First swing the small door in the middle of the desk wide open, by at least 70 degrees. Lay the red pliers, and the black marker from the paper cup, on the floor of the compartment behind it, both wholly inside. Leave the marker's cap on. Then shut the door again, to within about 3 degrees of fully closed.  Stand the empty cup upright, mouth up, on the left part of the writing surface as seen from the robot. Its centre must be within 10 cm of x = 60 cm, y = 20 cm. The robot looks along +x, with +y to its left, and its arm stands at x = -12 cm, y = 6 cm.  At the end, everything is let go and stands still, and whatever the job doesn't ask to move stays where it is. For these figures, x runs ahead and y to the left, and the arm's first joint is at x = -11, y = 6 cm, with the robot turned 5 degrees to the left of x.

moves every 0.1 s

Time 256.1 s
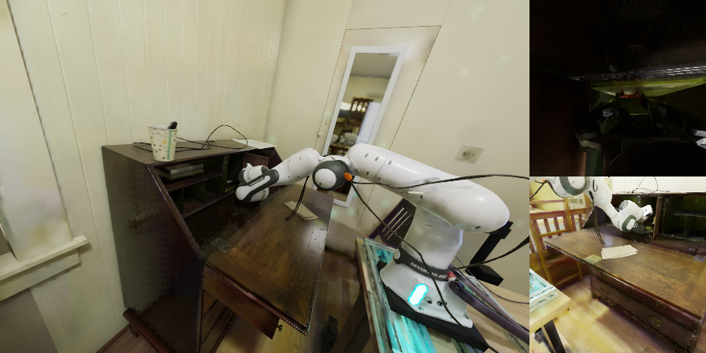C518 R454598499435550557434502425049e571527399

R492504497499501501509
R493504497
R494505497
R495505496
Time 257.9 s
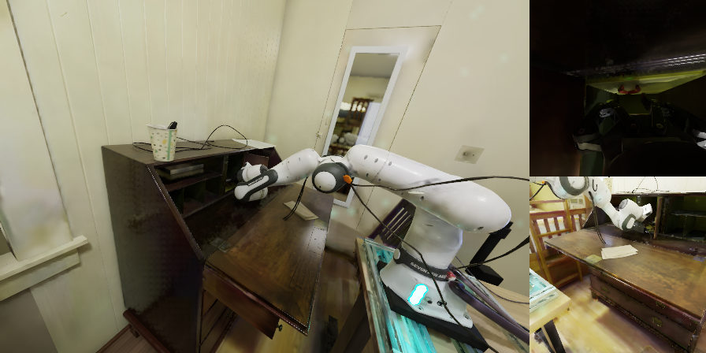C518 R453595499435549558433499426058e570526398

R531482481499499497500
R536484474498498496500
R542483470498497495500
R549481464498497495500
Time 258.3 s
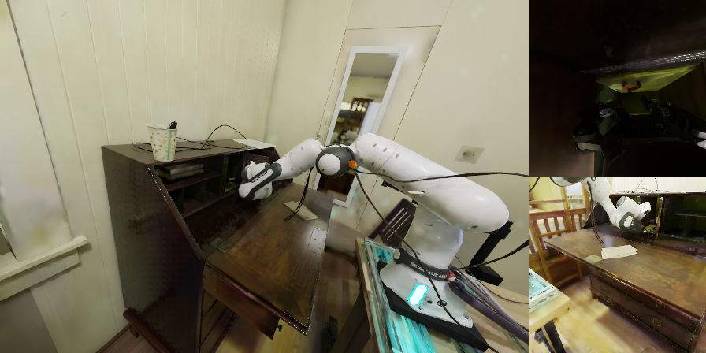C518 R460592496436550558432498427058e571513399

R555478458498497495500
R557473451498496494530
R554469442498494494530
R543459428498489494527
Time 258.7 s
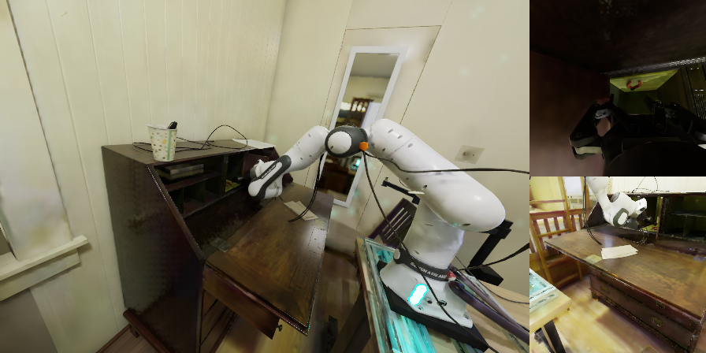C518 R472587490438552558431499427075e576496399

R535451417498486495517
R528445412498483495509
R525441410499482495500
R520440410499482496500
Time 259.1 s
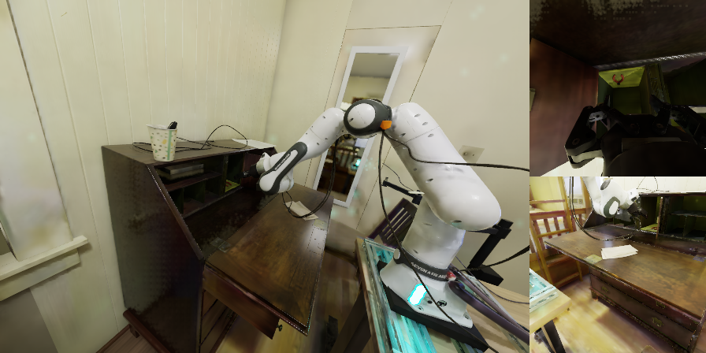C518 R476574472433555549441499420088e584478396

R516442410499483496500
R509445411499484497500
R503448412499484497500
R495450415500485497500
